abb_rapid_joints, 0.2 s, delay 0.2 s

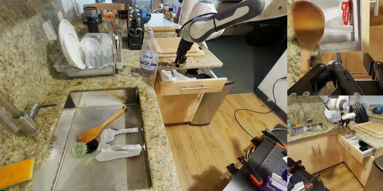R joints -15 41 15 -86 -8 137 -53, 762 -23 230, 19 7 -98, -79 60 -11, 42. Camera 262 617 680, 58 -44 -68, -59 -81 2
MoveAbsJ [-14.7,41.3,15.1,-85.7,-7.7,136.8,-53.5], vmax, fine, tool0;
g_MoveTo 42.2;

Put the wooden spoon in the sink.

MoveAbsJ [-16.2,47.6,15.3,-78.6,-4.5,143.1,-50.8], vmax, fine, tool0;
g_MoveTo 41.5;
